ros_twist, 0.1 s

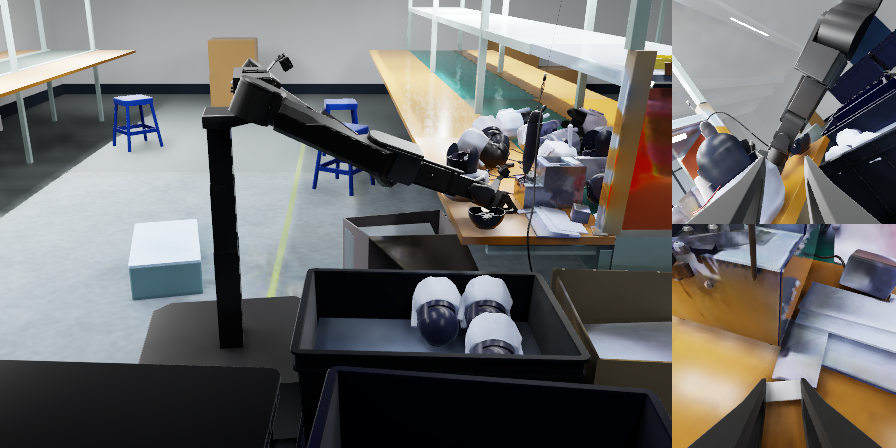R 880 -235 13, 87 13 -47, 17 -98 5, 26. L 591 41 80, 7 -90 43, -71 -35 -61, 29. Base. Camera 101 -2050 658, 12 93 -34, 99 -13 0

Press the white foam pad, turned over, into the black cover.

right_twist: {linear: {x: -0.009, y: 0.060, z: 0.036}, angular: {x: -0.03, y: 0.05, z: 0.01}}
right_gripper: {position: 0.020}
left_twist: {linear: {x: 0.000, y: 0.000, z: 0.000}, angular: {x: 0.00, y: 0.00, z: 0.00}}
left_gripper: {position: 0.030}
cmd_vel: {linear: {x: 0.000, y: 0.000}, angular: {z: 0.00}}
